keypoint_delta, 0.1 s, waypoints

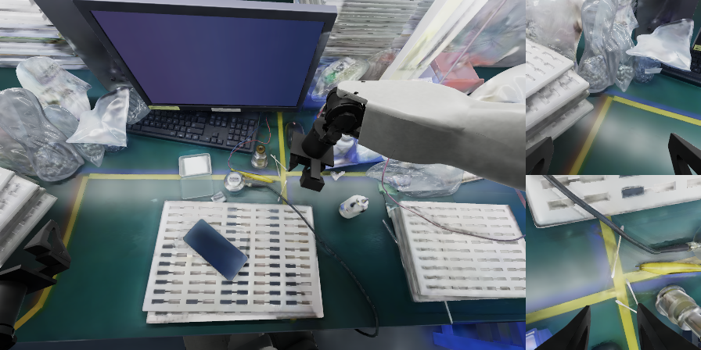R 120 504 230, -20 97 -15, -96 -17 20, 37. L -385 402 43, -34 37 86, 93 1 36, 89. Base. Camera 597, 6 92 39, 100 -6 0

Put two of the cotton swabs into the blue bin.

R497500502497499504505501500 B499500500
